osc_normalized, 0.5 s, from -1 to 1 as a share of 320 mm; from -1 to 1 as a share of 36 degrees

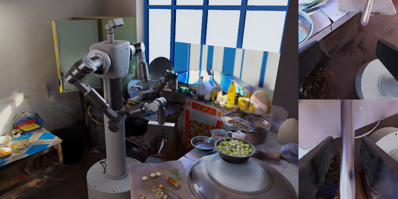R 467 -262 115, 0 0 -100, -99 -11 0, 33. L 460 72 217, 18 -66 -73, -91 -40 14, 72. Camera 904 -1674 986, -32 88 -34, 94 34 0

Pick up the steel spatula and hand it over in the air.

[0.053, 0.225, -0.001, 0.008, 0.002, -0.092, 1.00, 0.056, -0.236, -0.166, -0.229, -0.247, -0.455, -0.49]
